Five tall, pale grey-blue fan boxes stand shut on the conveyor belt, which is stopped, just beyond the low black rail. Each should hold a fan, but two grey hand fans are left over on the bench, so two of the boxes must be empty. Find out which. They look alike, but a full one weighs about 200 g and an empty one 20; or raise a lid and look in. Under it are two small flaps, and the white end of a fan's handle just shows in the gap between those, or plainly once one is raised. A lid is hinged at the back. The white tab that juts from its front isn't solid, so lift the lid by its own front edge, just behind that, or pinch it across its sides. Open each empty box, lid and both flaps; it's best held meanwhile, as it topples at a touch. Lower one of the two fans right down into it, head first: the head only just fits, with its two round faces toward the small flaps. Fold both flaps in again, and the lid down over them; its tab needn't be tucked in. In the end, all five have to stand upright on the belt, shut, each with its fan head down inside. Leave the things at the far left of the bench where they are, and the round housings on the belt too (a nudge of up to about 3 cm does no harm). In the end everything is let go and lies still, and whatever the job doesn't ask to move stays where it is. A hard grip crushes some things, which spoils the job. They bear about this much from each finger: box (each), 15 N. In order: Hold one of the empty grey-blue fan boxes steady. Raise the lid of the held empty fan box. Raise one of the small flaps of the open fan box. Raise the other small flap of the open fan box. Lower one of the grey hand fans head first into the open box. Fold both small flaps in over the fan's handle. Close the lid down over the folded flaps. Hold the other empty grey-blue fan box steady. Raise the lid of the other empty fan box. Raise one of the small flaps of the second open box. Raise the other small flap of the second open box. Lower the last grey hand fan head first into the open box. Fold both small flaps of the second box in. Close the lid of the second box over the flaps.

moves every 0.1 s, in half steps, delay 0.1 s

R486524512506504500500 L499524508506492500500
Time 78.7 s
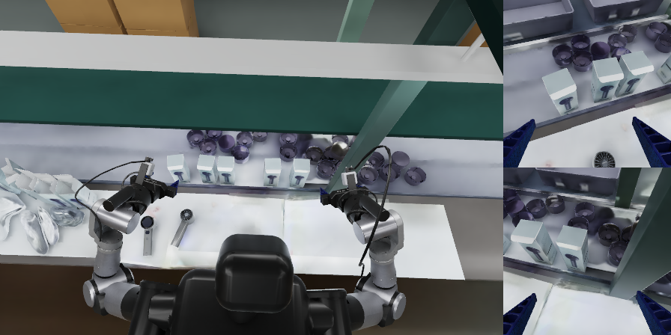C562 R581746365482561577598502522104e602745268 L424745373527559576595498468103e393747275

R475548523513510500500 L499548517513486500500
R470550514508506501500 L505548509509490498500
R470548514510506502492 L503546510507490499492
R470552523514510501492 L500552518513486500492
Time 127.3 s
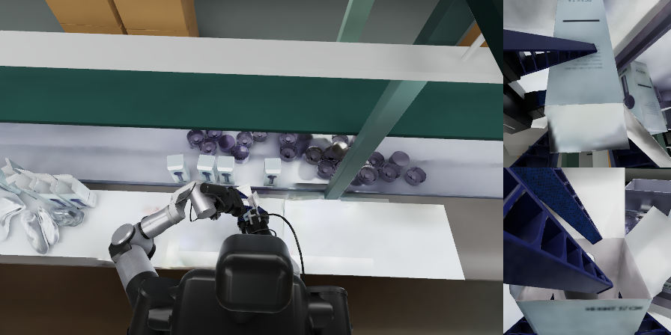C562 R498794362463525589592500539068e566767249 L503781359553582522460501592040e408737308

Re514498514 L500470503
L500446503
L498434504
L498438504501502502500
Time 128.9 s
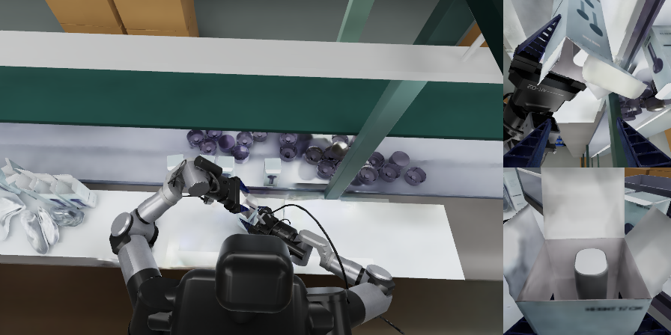C562 R496792353419526553554500584068e600743278 L502762353555583499502499600074e412727317

R497498487502468499500 L498504491500524503512
R500498487502472499500 L498504491500522503508
R500498494500484500500 L497506490500522503512
L495508491500524503508
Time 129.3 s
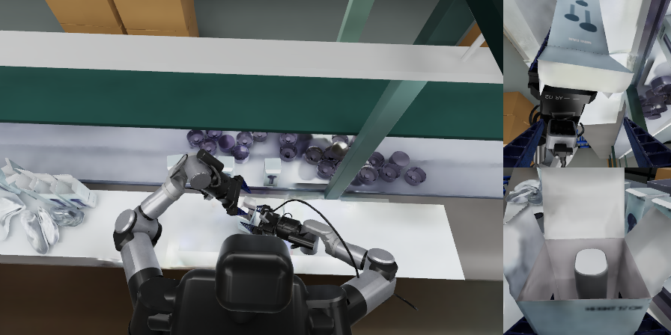C562 R496792351411525537539500592068e602736286 L501762351553584490520499598089e415726319

R500508500 L496512493498522501511
R499514498 L498516494498516501507
R499512498 L497512497500510503500
L497510497501506502505
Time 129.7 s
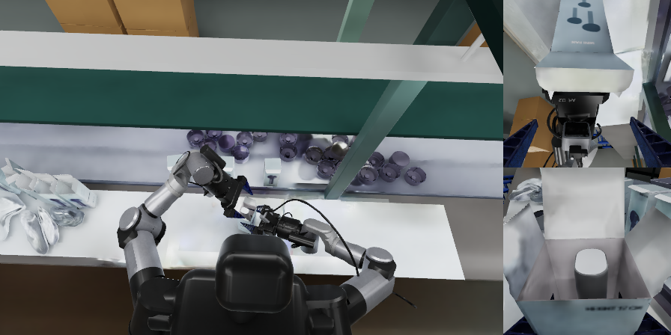C562 R496794351411525537538500592068e601736287 L501765349551584483532500595099e417725320

L499510498500504500500
L499512498498504501500e497490503
L499512498498504501500e495488504
L497510503501504502500
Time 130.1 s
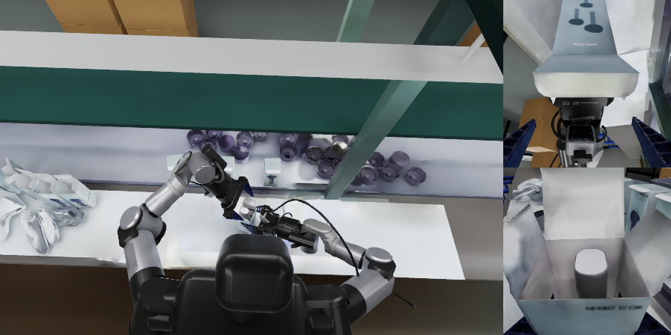C562 R496794351411525537538500592068e601737287 L501767349550584480535500593103e418725320

L497512500
L498506501
L498504501
hold
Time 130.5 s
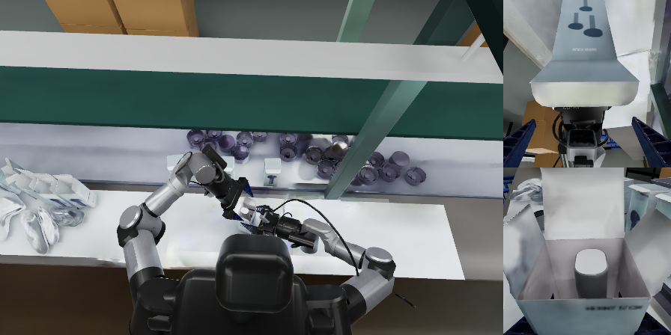C562 R496794351411525537538500592068e601737287 L501768348550584480536500593103e418724320

hold
L499502508501502502500
L499502514
L499500511
L498500504
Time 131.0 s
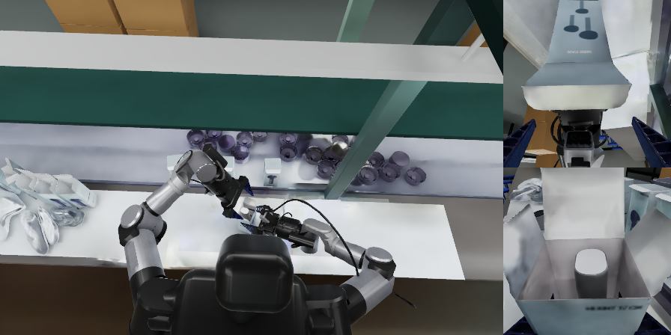C562 R496794351411525537538500592068e601737287 L501768350550585480537500593103e419724321

L498516501
L498534501
L499544498
L499544498
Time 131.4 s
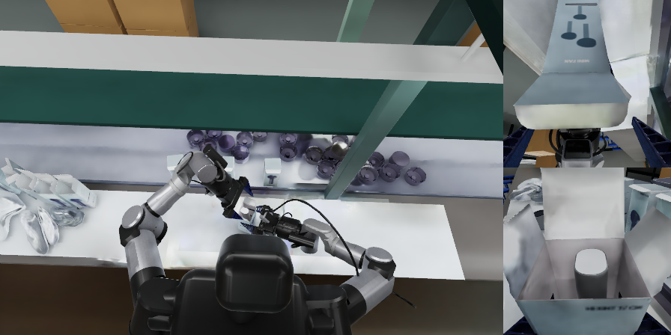C562 R496794351411525537538500592068e601737287 L500773350549585480537500593103e419726320

L499524496500500500480
L498506494500500500480
L498496494500500500467
L495496494500500500477
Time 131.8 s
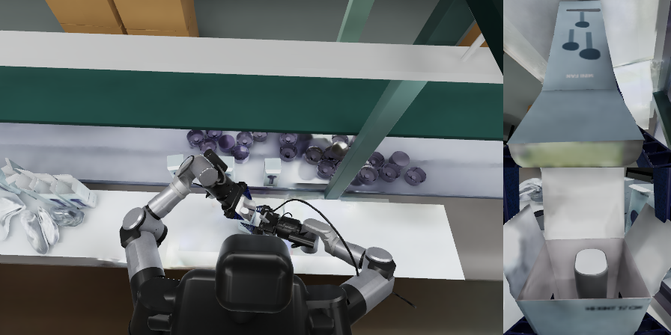C562 R496794351411525537538500592068e601737287 L500776349549585480538500593075e418728319

L497498497500500500471
L499502498500498500482
L500506500498498501474
L498506501500500500483
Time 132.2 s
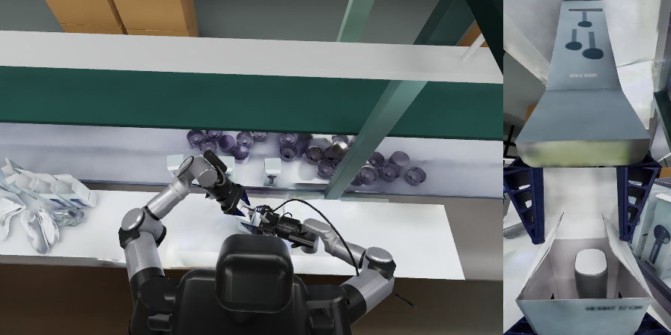C562 R496794351411525537538500592068e601737287 L500777349549585480537500593040e418728319

L498508501500500500489
L498510501
L498512501
L500512500
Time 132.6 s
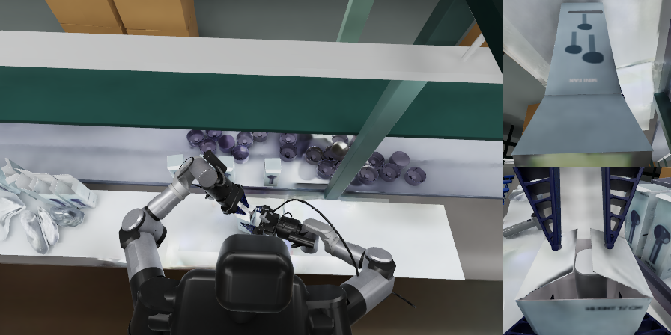C562 R496794351411525537538500592068e601737287 L500778349549585480538500593029e418728319

L487484506
L472458510
L460434521
L457424520
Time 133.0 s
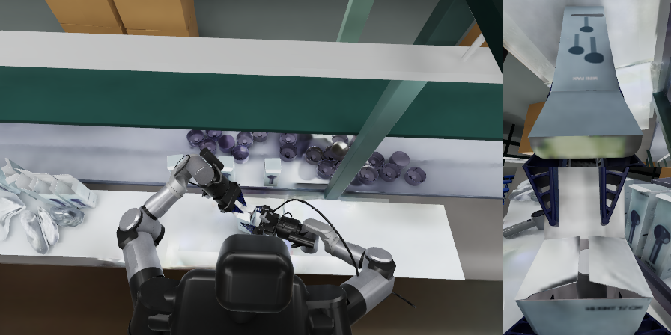C562 R496794351411525537538500592068e601737287 L495772350549585479538501593029e416725319

L449442527
L441466529
L439506527
L444530526e477490491
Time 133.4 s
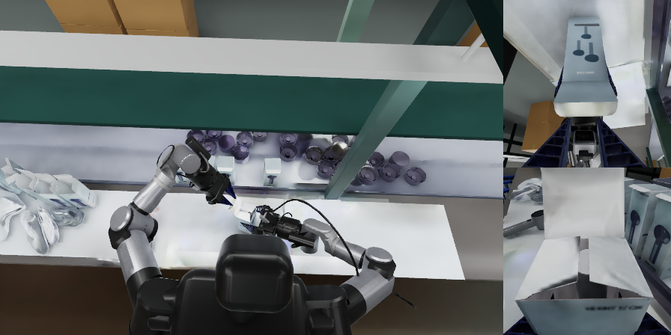C562 R496794351411525537538500592068e601737287 L484765355550585480538499592029e412720319

L456536516e481492493
L460532515
L465532514
L498528501
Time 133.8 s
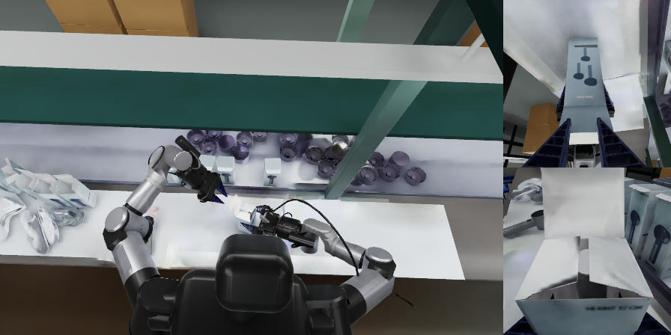C562 R496794351411525537538500592068e601737287 L476772359550585480538499592029e409720318

L538518483
L561492473
L559474474
L562472477
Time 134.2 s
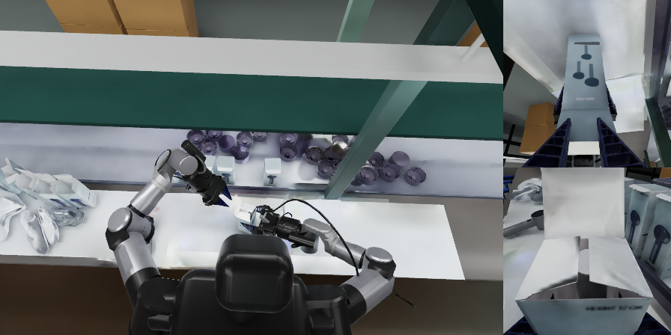C562 R496794351411525537538500592068e601737287 L486771355549585480537501593029e411722318

L563482476
L538492483
L531504487
L531516487
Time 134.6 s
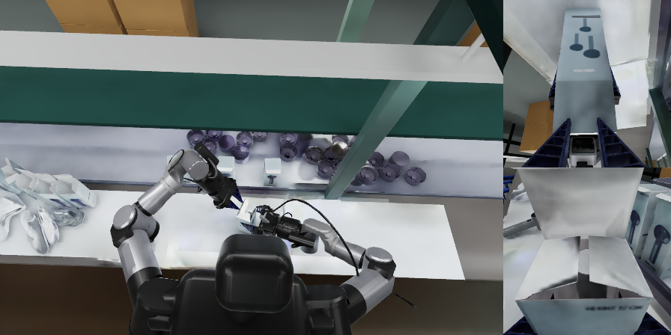C562 R496794351411525537538500592068e601737287 L495770351549585480537500593029e414722320

L534518485
L522514489
L515514493
L509516495
